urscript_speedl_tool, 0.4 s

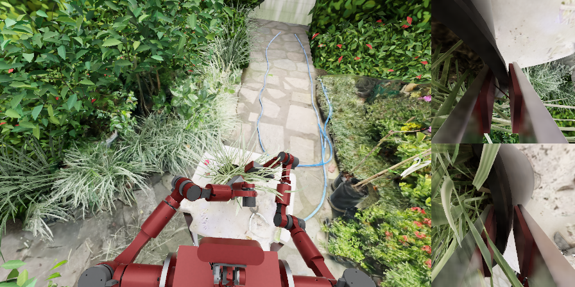R 194 1129 656, -53 85 2, 83 53 -15, 14. L 36 1127 602, -43 81 40, -69 -1 -72, 11. Camera 1285, 0 77 64, 100 0 0

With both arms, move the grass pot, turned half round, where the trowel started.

speedl(in_tool([-0.001, -0.008, -0.016, 0.00, -0.02, 0.01]), a=5) # right
rq_move(255) # right
speedl(in_tool([-0.010, 0.000, -0.015, 0.00, 0.01, 0.01]), a=5) # left
rq_move(255) # left
